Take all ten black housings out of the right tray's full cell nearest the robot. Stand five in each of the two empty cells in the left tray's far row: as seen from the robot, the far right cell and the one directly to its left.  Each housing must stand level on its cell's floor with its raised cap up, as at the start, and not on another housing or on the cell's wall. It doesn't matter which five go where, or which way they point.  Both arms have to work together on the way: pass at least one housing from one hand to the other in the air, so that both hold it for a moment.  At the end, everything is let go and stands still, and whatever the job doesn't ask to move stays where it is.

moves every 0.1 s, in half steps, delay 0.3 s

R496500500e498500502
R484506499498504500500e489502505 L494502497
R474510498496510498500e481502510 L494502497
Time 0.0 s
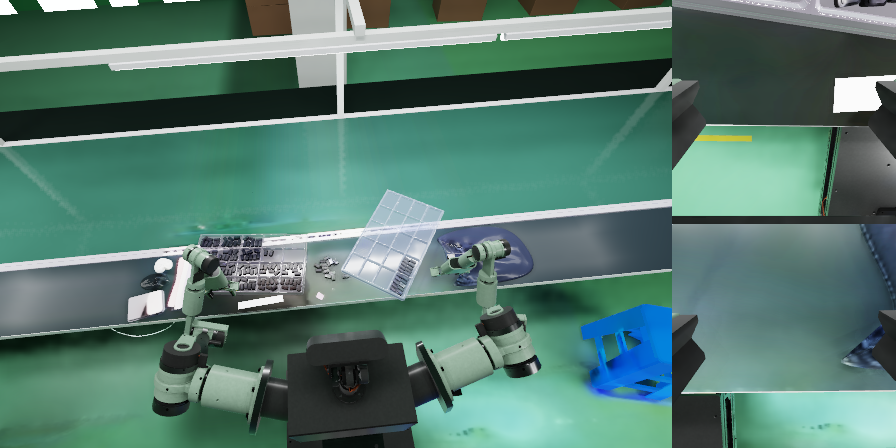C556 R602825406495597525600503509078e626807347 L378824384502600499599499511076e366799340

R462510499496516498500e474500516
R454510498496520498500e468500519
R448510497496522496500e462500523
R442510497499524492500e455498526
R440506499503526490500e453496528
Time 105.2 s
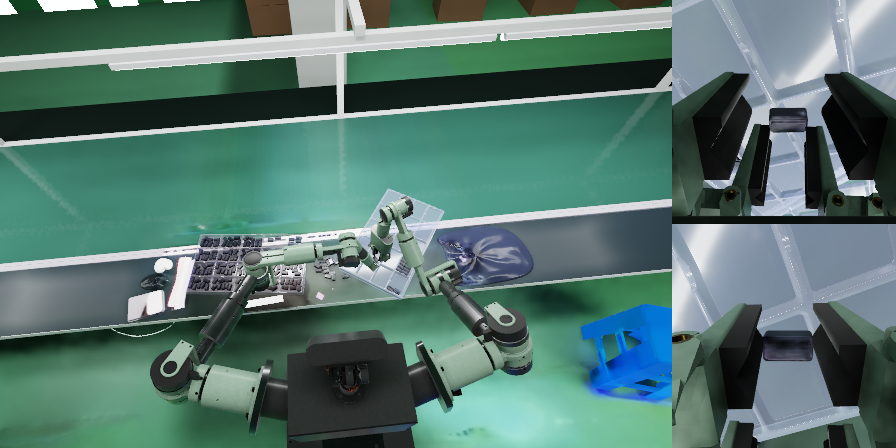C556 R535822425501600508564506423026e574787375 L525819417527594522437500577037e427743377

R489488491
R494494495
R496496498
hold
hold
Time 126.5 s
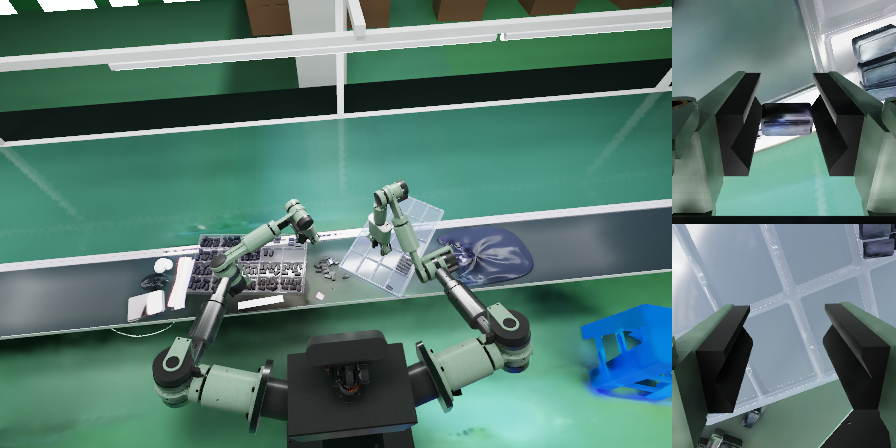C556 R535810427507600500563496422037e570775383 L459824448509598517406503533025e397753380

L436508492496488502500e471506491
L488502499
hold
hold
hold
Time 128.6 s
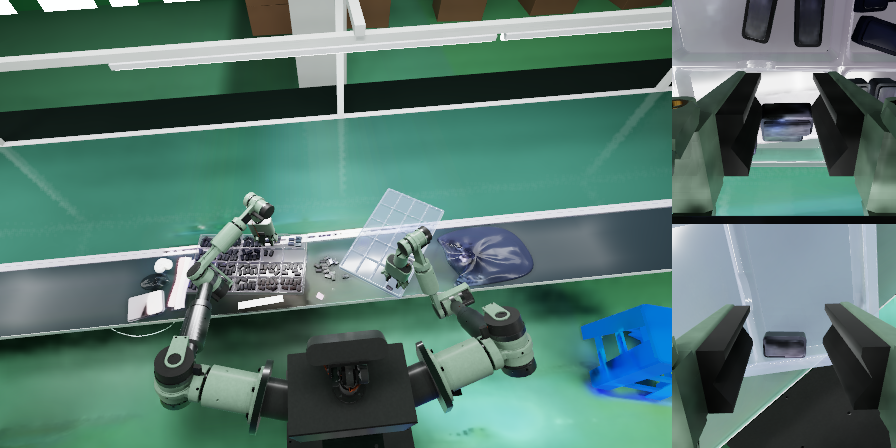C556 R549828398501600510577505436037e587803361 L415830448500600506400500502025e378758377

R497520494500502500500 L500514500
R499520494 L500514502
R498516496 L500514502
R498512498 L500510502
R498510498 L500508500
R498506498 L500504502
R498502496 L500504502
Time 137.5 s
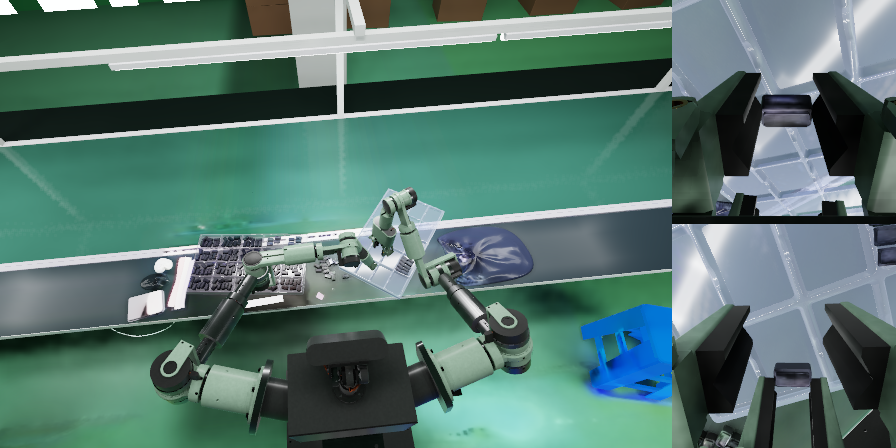C556 R536810427500600509563507423037e573780380 L525819417527594522436500577025e427743378

hold
L478500518500494502500e490504503
L418500565496476502500e459516510
L335506611488454503500e418530517
L253520632481436508500e386542514
L200534617477428510500e369548506
L177542581475426512500e362548495
L189544540475432512500e373542486
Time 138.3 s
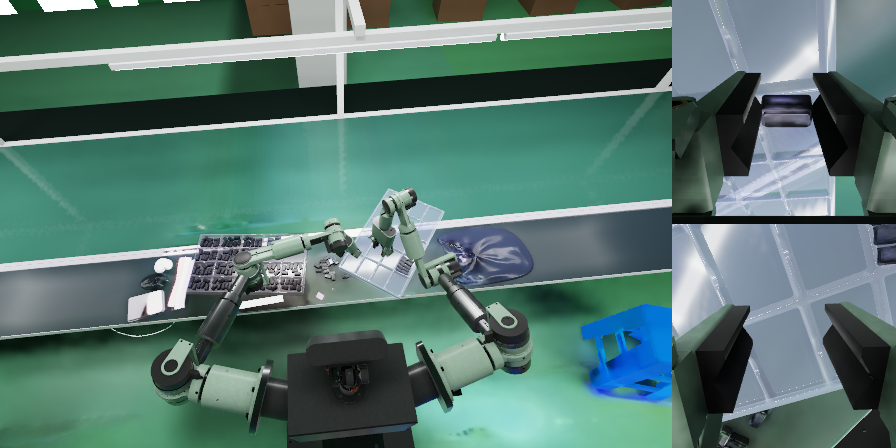C556 R536810427500600508563506423037e573781380 L500820433520596522420502560025e416747379

L248538505477446510500e399532483
L344524492485466507500e439520486
L440510495494486501500e474508494
L490502497
hold
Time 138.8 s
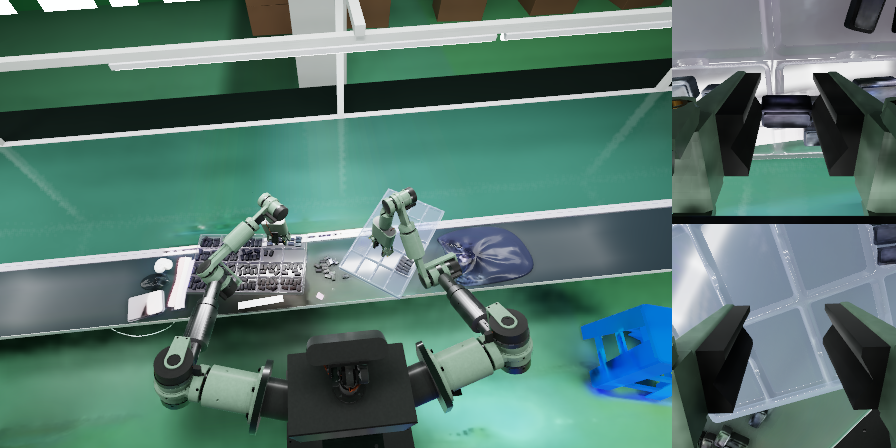C556 R536811427500600508563506423037e573781380 L426829448500600507400500505025e386757378

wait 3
L500508502
L500514504
L502514502
L500512502
L500508502
L500506500
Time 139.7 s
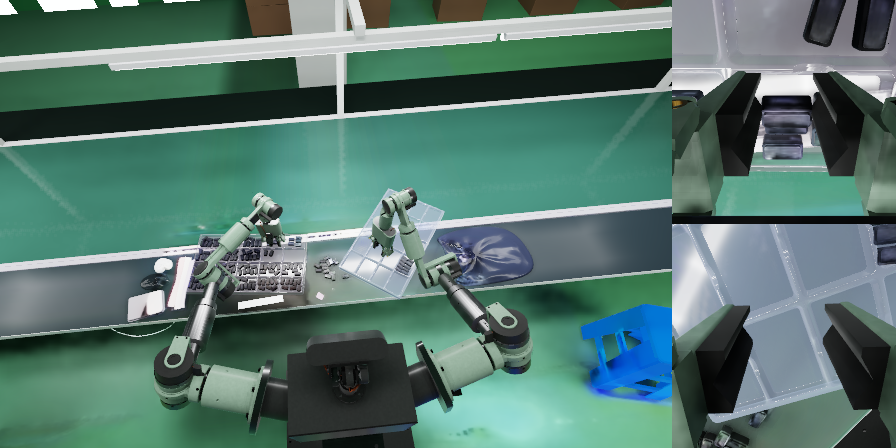C556 R536811427500600508563506423037e573781380 L423831448500600506400500501025e384758377

L500504502
L500502504
L500502504
L500504502
hold
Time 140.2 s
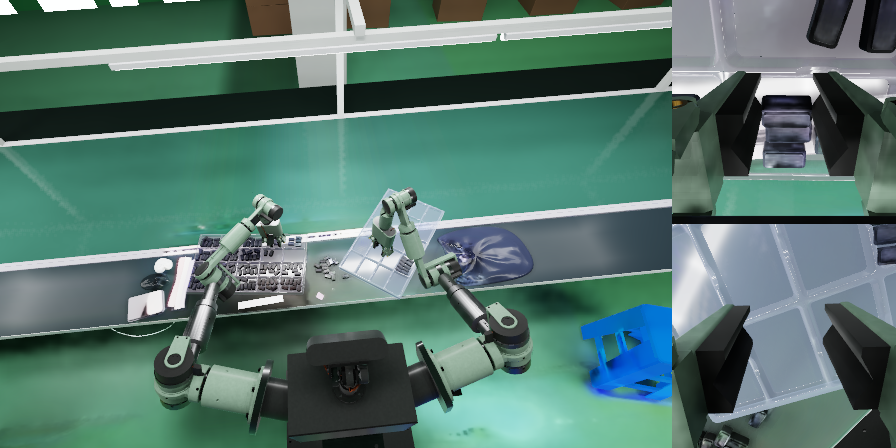C556 R536811427500600508563506423037e573781380 L423833448501600506400500501025e385758377

hold
L502498500500502500514
L502498500500502500505
L500496500
L498494500
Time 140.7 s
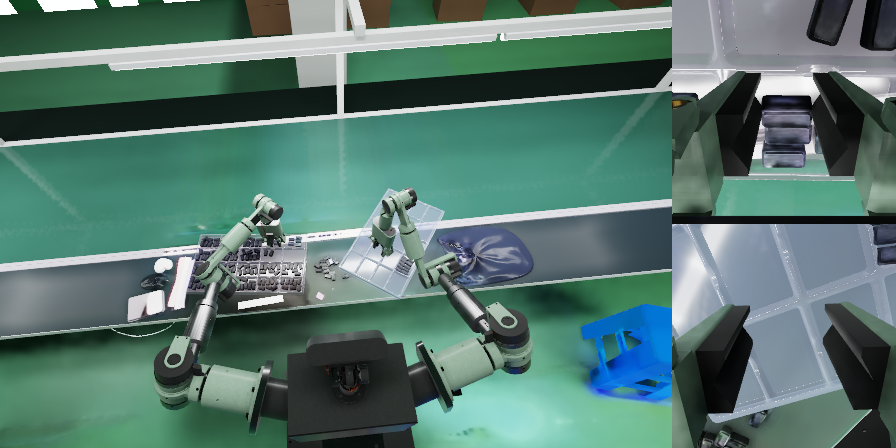C556 R536811427500600508563506423037e573781380 L423833448501600505400500502026e385758377

L500482498
L500470498
L500454498500500500508
L500446498500500500508
L500428496500500500524
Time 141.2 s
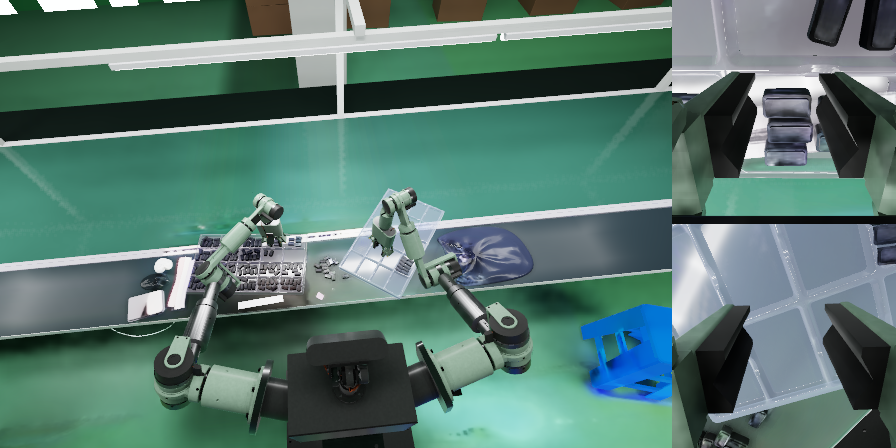C556 R536811427500600508563506423037e573781380 L423832448500600505400500502031e385757378

L500414496500500500521
L500446498502500500514
L500484500
hold
hold
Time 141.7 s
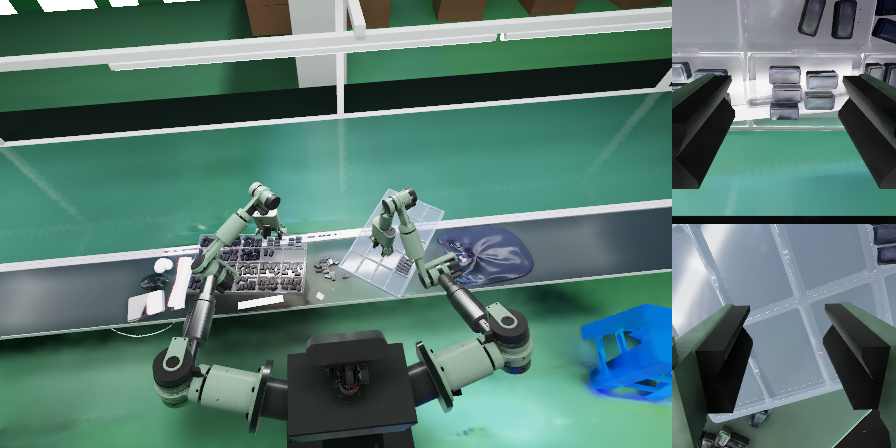C556 R536811427500600508563506423037e573781380 L424815448500600506400500502054e384751380

hold
hold
hold
hold
hold
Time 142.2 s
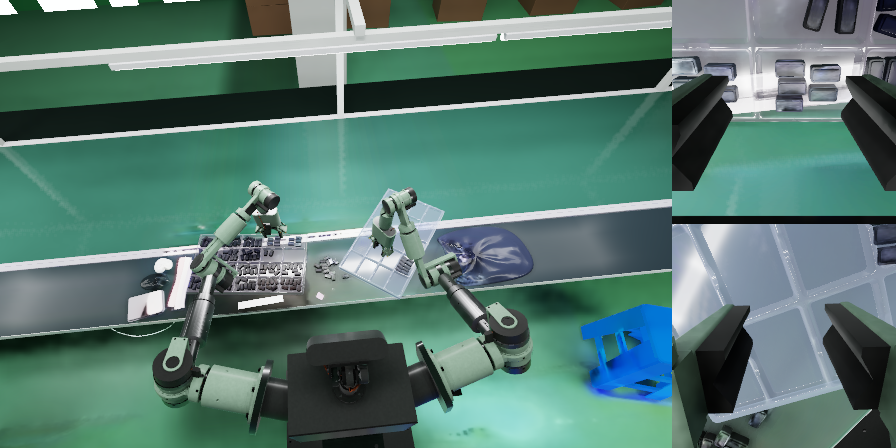C556 R536811427500600508563506423037e573781380 L424813448501600507400501502055e383750380

hold
hold
hold
hold
hold
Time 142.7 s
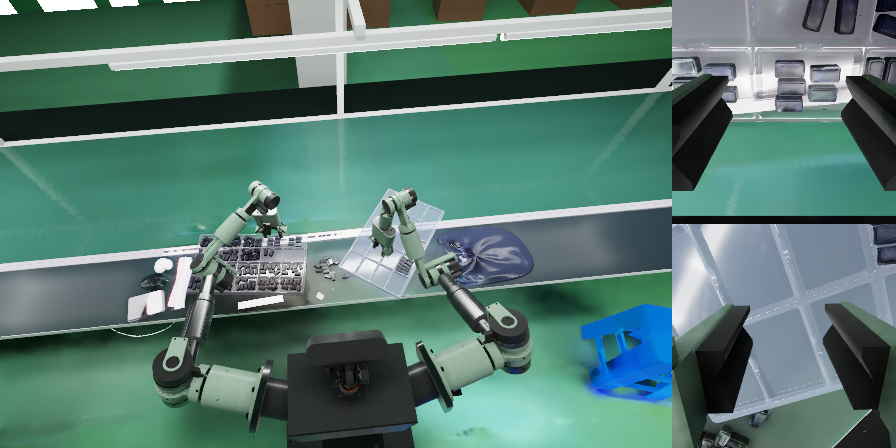C556 R536811427500600508563506423037e573781380 L424813448501600507400501502055e383750380

hold
hold
hold
hold
hold
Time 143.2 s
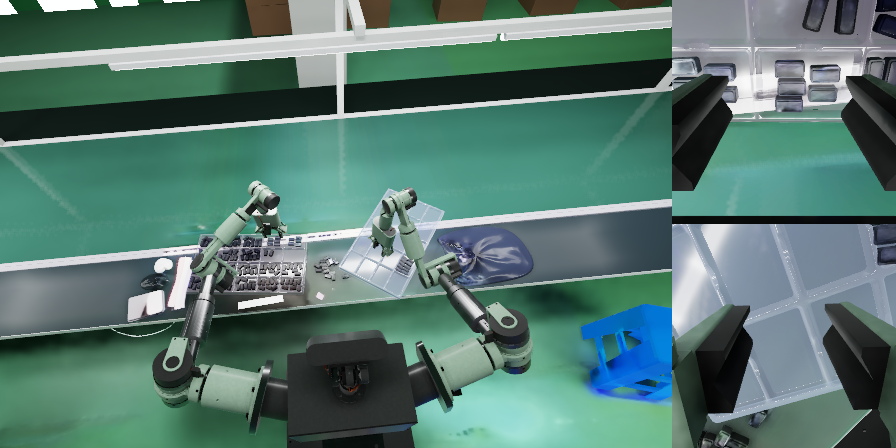C556 R536811427500600508563506423037e573781380 L424813448501600507400501502055e383750380

done
